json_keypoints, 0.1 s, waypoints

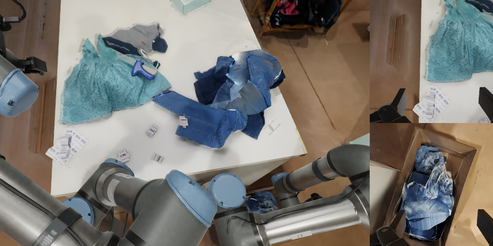R -89 -702 -274, 11 -16 -98, -94 -35 -5, 85. L 376 306 411, 46 1 -89, 1 -100 0, 88. Camera -116 3 977, 43 -17 -89, -19 -98 10
{"right": {"points": [-101.6, -683.6, -155.7, -39.6, -684.0, -271.2, -138.1, -720.5, -276.0]}, "left": {"points": [320.3, 304.6, 517.7, 376.7, 251.9, 411.2, 375.6, 359.4, 411.7]}}

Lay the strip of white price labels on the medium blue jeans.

{"right": {"points": [-96.1, -681.9, -146.7, -39.1, -683.4, -265.1, -140.2, -719.6, -264.7]}}
